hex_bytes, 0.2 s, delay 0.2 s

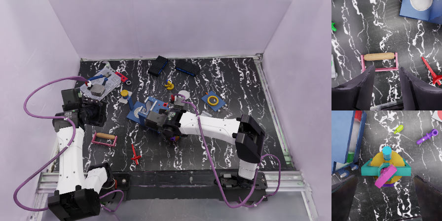R 24 839 394, 14 77 62, 98 0 -22, 85. L -288 758 405, 17 77 62, 96 0 -26, 35. Camera 962, -1 87 50, 100 1 0

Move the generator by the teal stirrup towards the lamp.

7F07F783080080080000980080080080080080098B
